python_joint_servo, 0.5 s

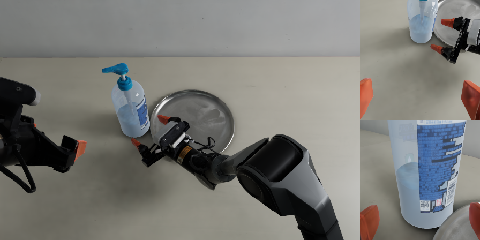R joints 41 135 -60 -9 -60 5, 391 82 60, 64 74 -20, 76 -65 -1, 99. L joints -21 57 -60 0 64 -1, 229 215 304, 56 -19 -81, -33 -94 0, 99. Camera -1 -12 727, 54 1 -84, 2 -100 0
right.servo_j([0.712, 2.365, -1.040, -0.157, -1.045, 0.085])
right.gripper.move(0.099)
left.servo_j([-0.369, 0.995, -1.042, 0.007, 1.109, -0.025])
left.gripper.move(0.099)

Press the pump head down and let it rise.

right.servo_j([0.967, 1.962, -0.676, 0.367, -1.144, -0.112])
